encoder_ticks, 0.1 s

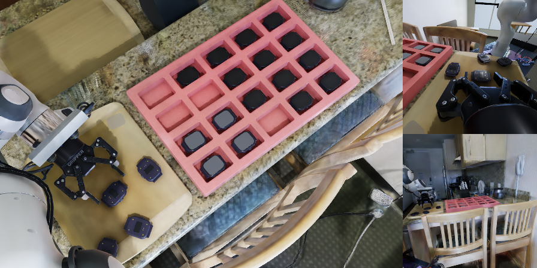R joints 34 47 -5 -67 -20 57 -27, 477 169 43, -56 -69 -46, -78 62 2, 78. Camera 308 -38 848, 35 0 -94, 0 -100 0
2437,2581,1991,1287,1822,2691,1742,78

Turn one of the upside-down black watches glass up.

2434,2552,1993,1233,1835,2728,1770,77
